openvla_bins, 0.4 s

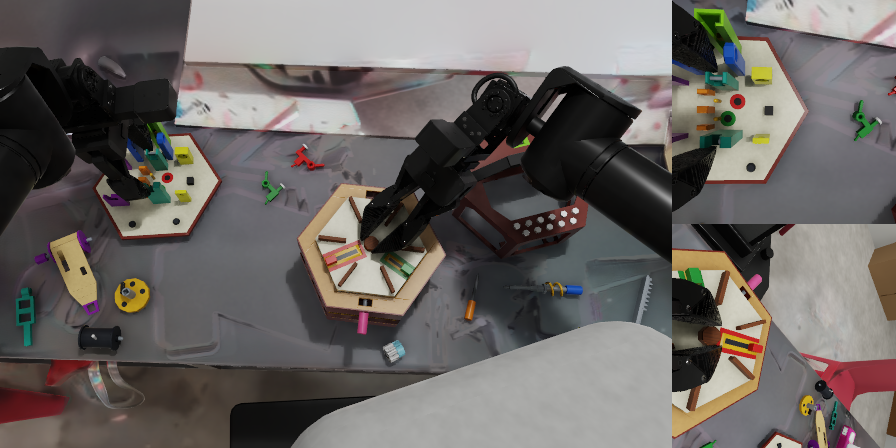R 52 24 800, -61 65 45, -62 -75 25, 20. L -303 -85 918, 17 32 93, 7 94 -34, 73. Camera 914, 0 -31 -95

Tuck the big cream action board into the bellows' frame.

128 128 129 128 128 128 0 128 128 128 128 128 128 86
